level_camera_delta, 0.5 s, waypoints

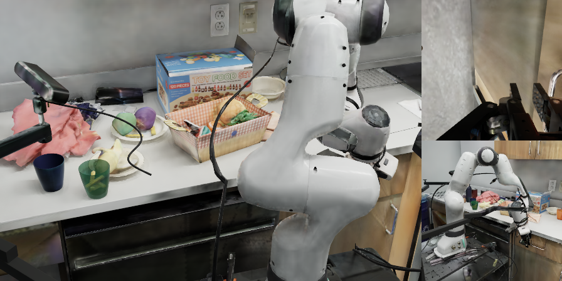R 394 902 1291, 0 94 35, -31 -33 89, 20. Camera 1016, 0 49 87, 100 0 0

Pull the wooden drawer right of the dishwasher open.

R510509492498501495501
